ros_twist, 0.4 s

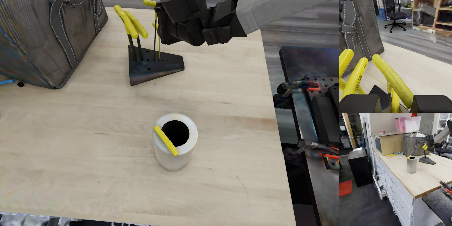R 537 -204 149, 52 -75 -40, -84 -54 -9, 10. Camera 483 277 574, 3 -46 -89, -100 -7 1

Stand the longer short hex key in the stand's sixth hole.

twist: {linear: {x: -0.001, y: 0.001, z: 0.000}, angular: {x: 0.00, y: 0.00, z: 0.00}}
gripper: {position: 0.000}
